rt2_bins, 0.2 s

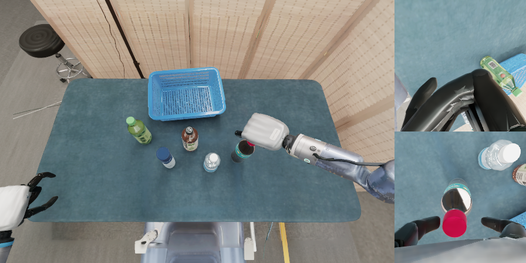R 449 -180 234, 0 0 -100, 41 91 0, 55, tips -12 93 119, -25 139 134, -27 83 82, -42 84 70, -57 82 62. L 280 445 195, 43 -42 -80, 89 4 46, 63, tips 19 87 126, 34 140 135, 32 80 80, 45 82 66, 61 82 59. Camera 264 -8 740, 38 1 -92, 4 -100 1

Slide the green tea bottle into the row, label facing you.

0 129 127 138 128 127 128 91 128 128 128 128 128 128 128 128 128 128 128 128 128 128 128 135 122 131 131 132 123 90 128 128 128 128 128 128 128 128 128 128 128 128 128 128 128
